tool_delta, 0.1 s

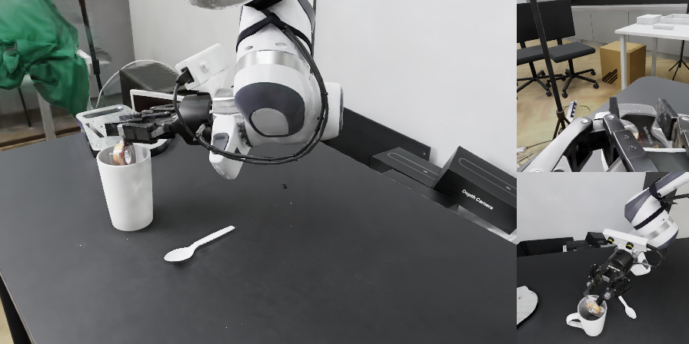R -216 340 790, -96 16 24, 25 9 96, 41. Camera 521, 0 47 88, 100 0 0

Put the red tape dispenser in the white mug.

R479507503499500497460
